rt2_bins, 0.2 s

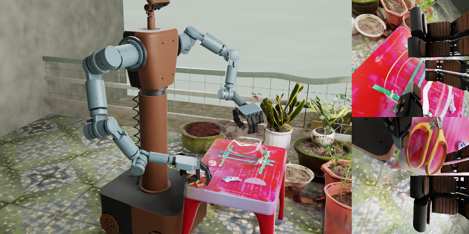R 360 -203 28, -6 1 -100, -100 -2 6, 89, tips -68 -59 116, -103 -168 115, -74 -171 114, -14 -82 62, 5 -92 53. L 461 256 140, 0 10 -99, 92 -38 -4, 30, tips -74 81 102, -73 118 110, -51 130 109, -12 82 61, 8 91 52. Base. Camera 1050 -1555 902, -47 81 -34, 86 50 0

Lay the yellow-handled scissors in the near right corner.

0 129 123 121 126 128 128 138 128 128 128 128 128 128 128 128 128 128 128 128 128 128 128 122 127 145 128 128 128 176 127 125 131 125 136 131 126 135 130 128 128 128 128 128 128 128 128 128
